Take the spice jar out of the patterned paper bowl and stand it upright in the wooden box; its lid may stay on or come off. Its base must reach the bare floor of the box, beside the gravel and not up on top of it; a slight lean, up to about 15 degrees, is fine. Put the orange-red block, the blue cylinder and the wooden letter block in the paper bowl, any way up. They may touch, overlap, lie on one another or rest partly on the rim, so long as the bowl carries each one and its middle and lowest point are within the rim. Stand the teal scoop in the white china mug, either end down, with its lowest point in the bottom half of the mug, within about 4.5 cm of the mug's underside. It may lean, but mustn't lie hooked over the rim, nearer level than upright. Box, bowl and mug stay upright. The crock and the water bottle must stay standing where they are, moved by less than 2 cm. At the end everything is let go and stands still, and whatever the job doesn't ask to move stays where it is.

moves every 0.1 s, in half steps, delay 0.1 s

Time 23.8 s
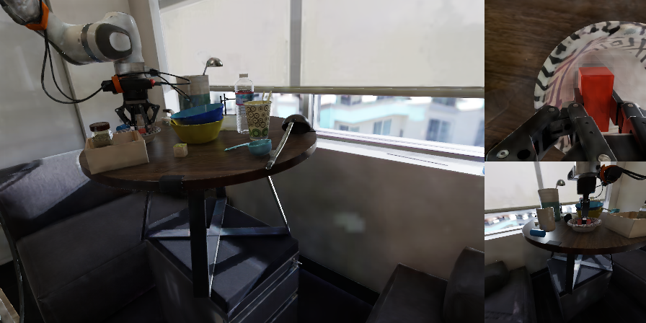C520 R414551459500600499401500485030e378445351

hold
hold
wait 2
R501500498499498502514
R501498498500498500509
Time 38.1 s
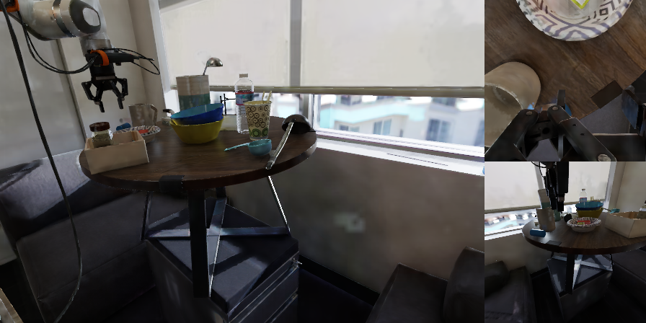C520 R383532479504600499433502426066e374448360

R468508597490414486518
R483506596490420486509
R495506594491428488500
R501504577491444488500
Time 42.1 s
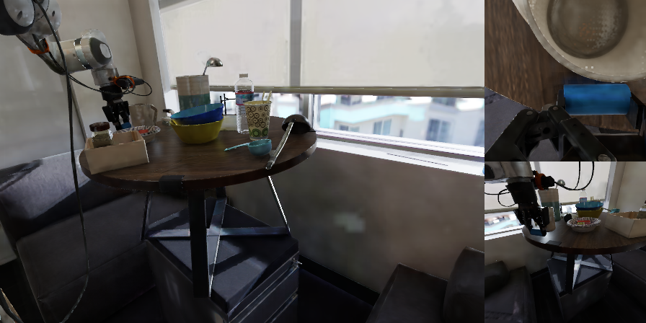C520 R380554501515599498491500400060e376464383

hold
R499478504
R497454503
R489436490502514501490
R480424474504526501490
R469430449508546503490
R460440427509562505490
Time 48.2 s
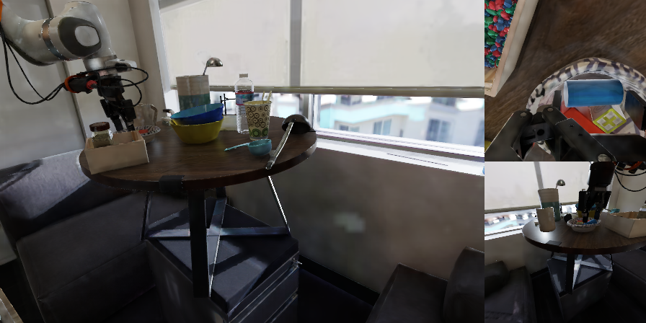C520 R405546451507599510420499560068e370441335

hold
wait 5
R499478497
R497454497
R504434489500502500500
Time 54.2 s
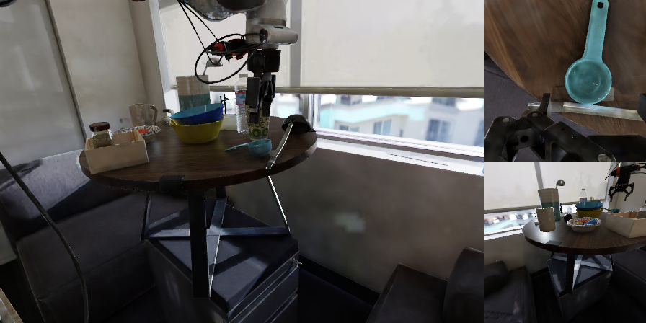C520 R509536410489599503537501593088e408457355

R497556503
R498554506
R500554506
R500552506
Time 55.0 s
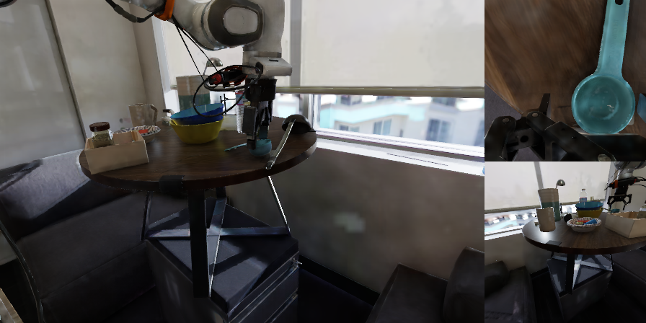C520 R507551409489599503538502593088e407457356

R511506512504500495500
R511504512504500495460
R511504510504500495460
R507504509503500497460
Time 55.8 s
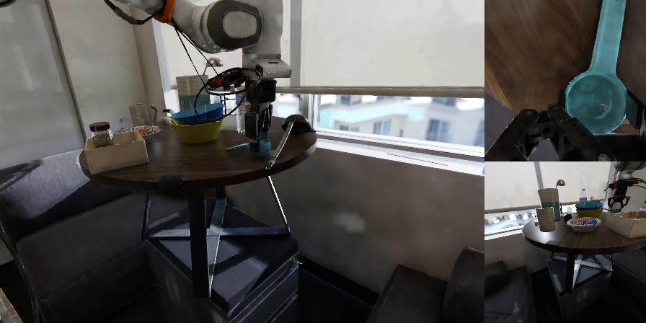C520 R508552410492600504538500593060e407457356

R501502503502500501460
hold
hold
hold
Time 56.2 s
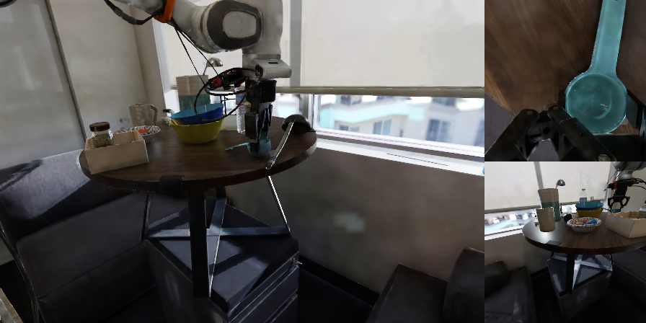C520 R508552410492600504538499592060e407457356

hold
R501478498
R501456498
R483426500497496497490
R462400499495494496490
R421382502491486490490
R385374502484480484490
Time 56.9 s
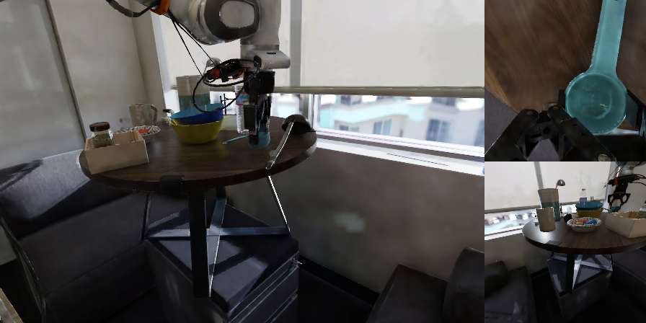C520 R507545412493600506536497593060e404455354

R353380508482478479490
R331390511479478476490
R326402517480478472490
R330410521481478470490
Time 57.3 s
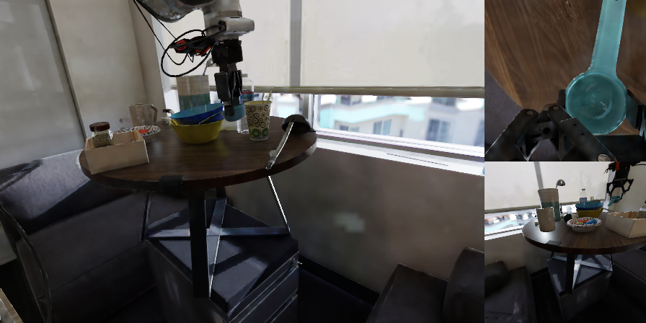C520 R490528418504600499524500597060e391447346

R338418532480480466490
R350424541481482464490
R362430555482484462490
R373432566482486460490
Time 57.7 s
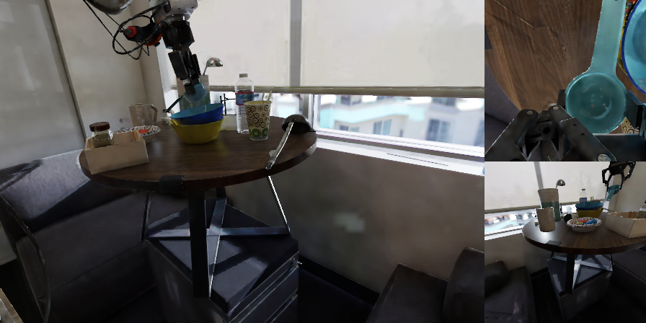C520 R465516428520598493512505599060e378442337

R385438578483488458490
R394440590486490457490
R405444602486494455490
R415444616489496454490
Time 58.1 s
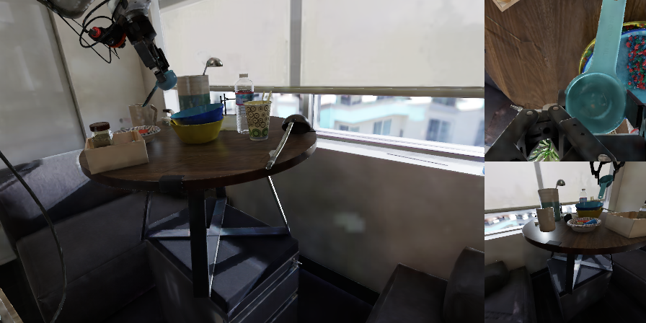C520 R445508442539591490503509600060e373441337

R425448630491498452490
R431454643491498452490
R434460653493500453490
R434462659496502452490
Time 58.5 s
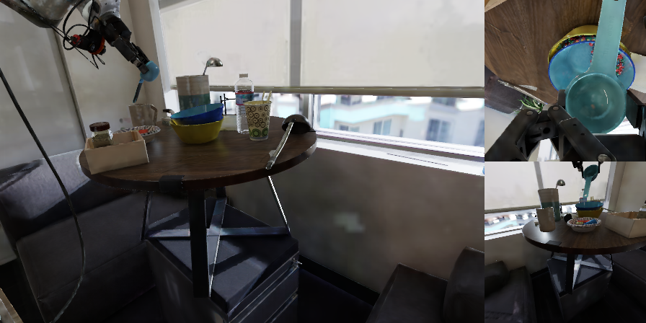C520 R429502459559580490499512599060e372443347

R434466659498502453490
R434468657498504453490
R443474639499504460490
R449478622500506464490
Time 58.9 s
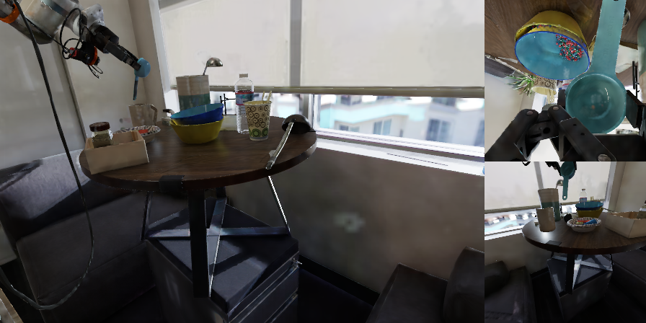C520 R417499480575565492498515599060e371451365

R459484604502506469490
R464486589502508471490
R468502572502508475490
R472518556503508480490
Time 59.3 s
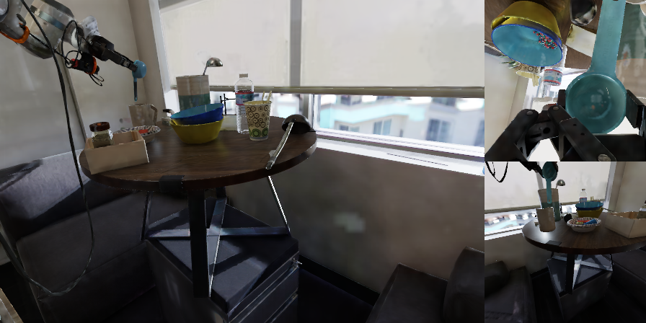C520 R409501494583555493498516599060e367461380

R477536536503508484490
R484546522505508487490
R487548512505508487490
R489550507505506487490
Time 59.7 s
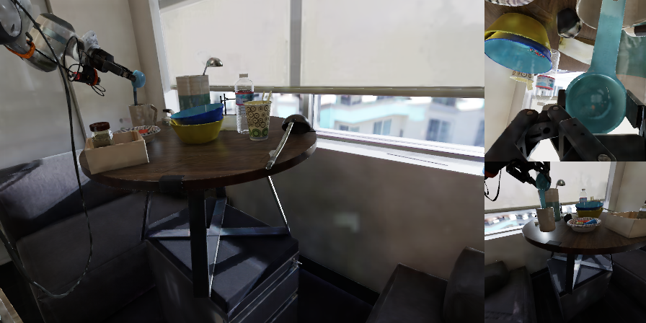C520 R404510500585553492500516599060e364468388

R488552504504504489490
R486556504504504489490
R488550504504502489490
R490544505504502489490
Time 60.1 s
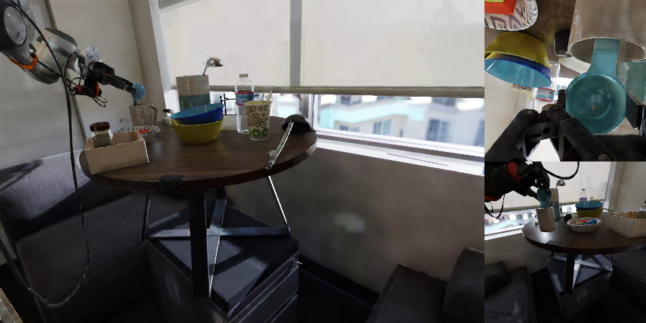C520 R402521500585552490502516599060e363471390

R495522507505500491490
R500502506505500491490
R504488506505500491490
R505482504505500491490
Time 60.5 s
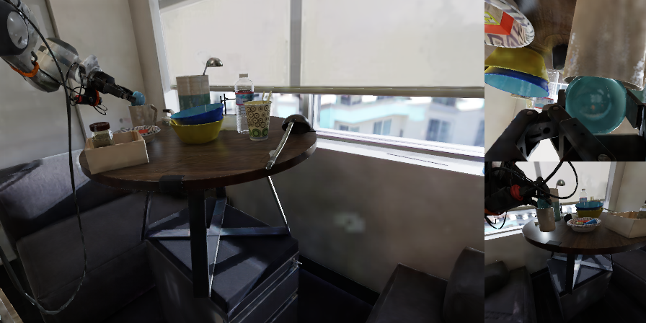C520 R401527500585551490502517599060e363473391

R505482504505500491490
R504482506505500491490
R503484503505500491490
R501484503503500492490
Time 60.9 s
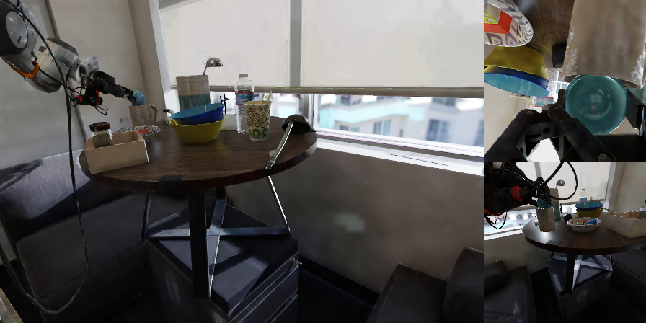C520 R401527500586550490502515599060e362473391

R499488502
R500492500
R503496499
R503498497
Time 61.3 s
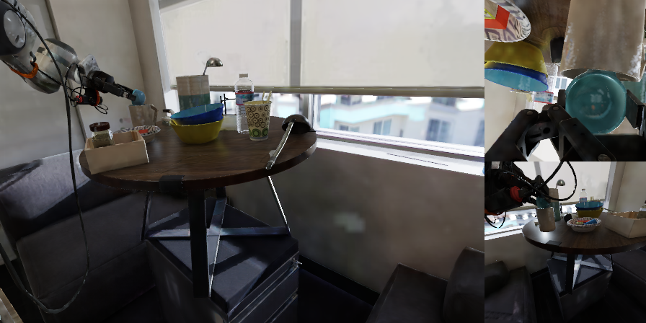C520 R401525501587548491502514599060e362473391

hold
hold
hold
hold
R499500497499500502522
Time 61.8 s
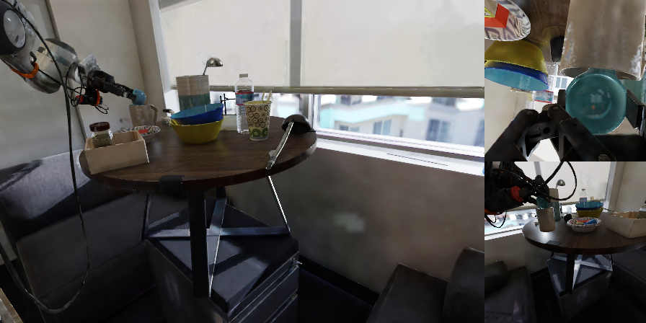C520 R401525501587548491502514599060e362473391

R499500497499500502522
R499500497499500502522
R499502497499500502515
R499502497499500502505
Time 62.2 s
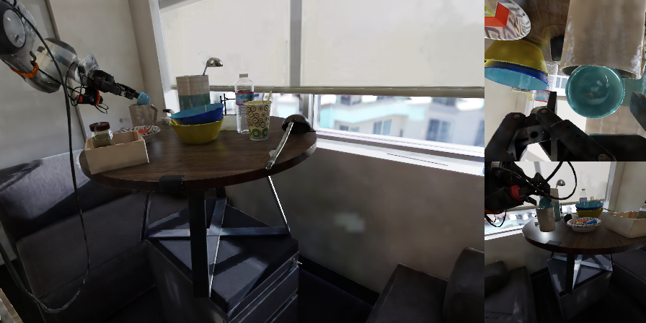C520 R401524501587548491502514599079e362472391

R499504497
R499504497
R499504497
R499504497
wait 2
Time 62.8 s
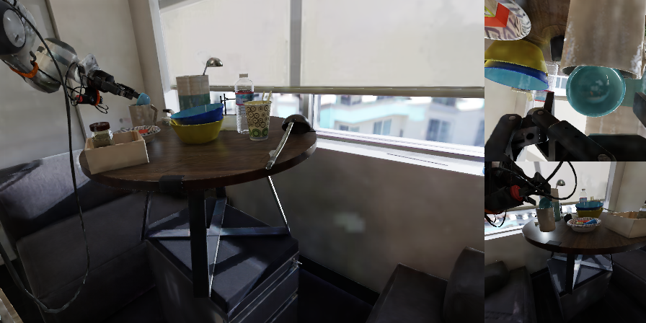C520 R401525501587548491502514599081e362472391

hold
R477488500
R452474504
R416454509500502500507
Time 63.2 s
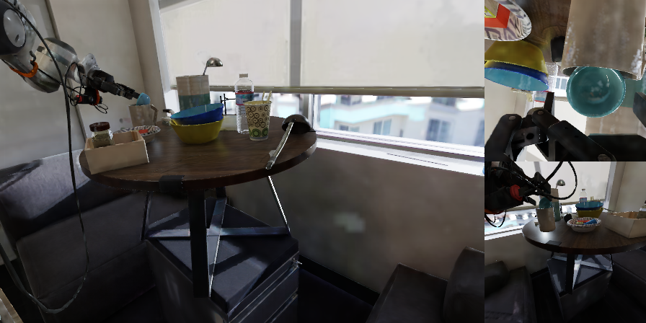C520 R400524501587548491502514599081e361472391

R389438514500502500507
R392442519498502499505
R405460522
R443486522
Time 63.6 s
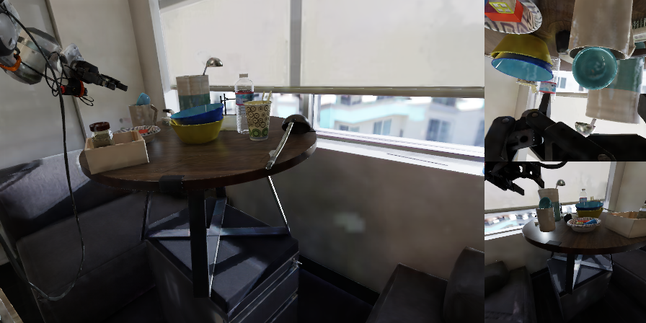C520 R387515500587548492502513599089e356473391

R473504522
R495510521
R500510519
R499506515
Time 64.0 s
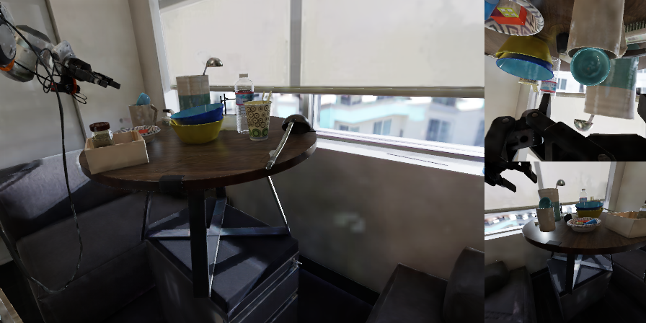C520 R382513501587549491502514599089e352477393

R499504515
R498500512
R496494511
R495486509
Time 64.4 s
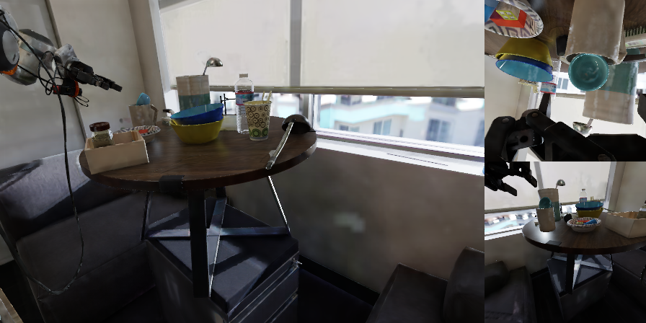C520 R382516502587548490503516599089e352480395

R496482505
R499484502
R504492501
R504498499
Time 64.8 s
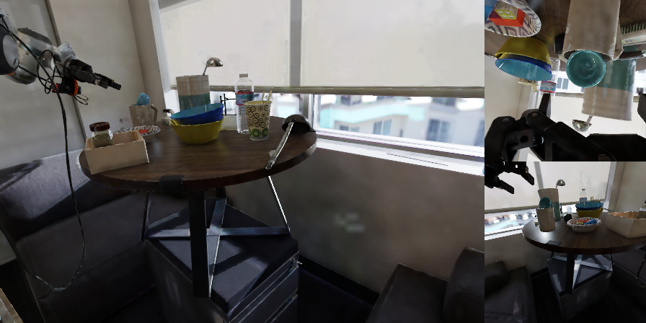C520 R381514503587548490503515599089e350482395

R504502499
R503504499
R503504499
hold
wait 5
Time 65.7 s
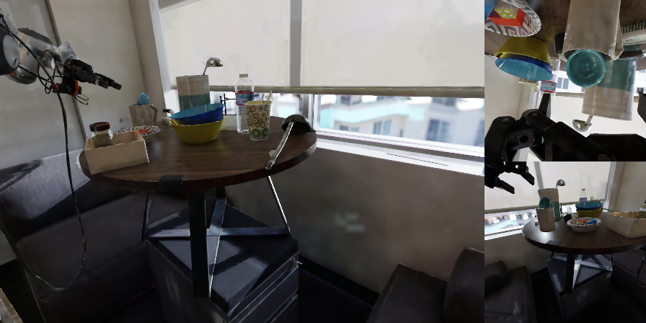C520 R381514503587548490503515599089e351482395

hold
hold
hold
hold
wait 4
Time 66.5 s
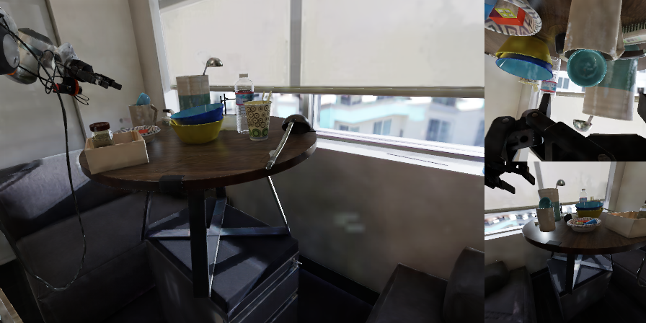C520 R382514503587548490504515599089e351481395

hold
hold
hold
hold
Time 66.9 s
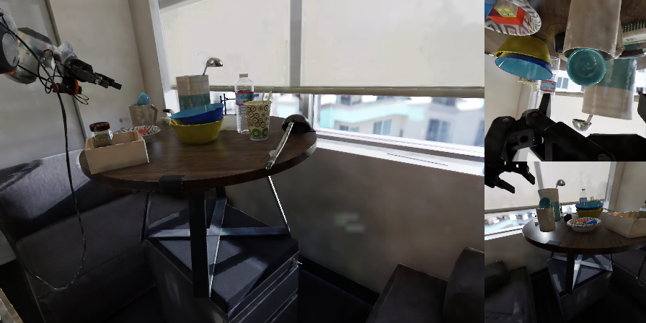C520 R382514503587548490503515599089e351481395

hold
hold
hold
hold
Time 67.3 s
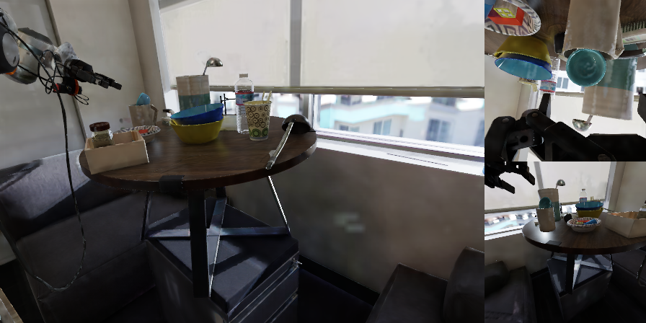C520 R382514503587548490503515599088e351481395

done
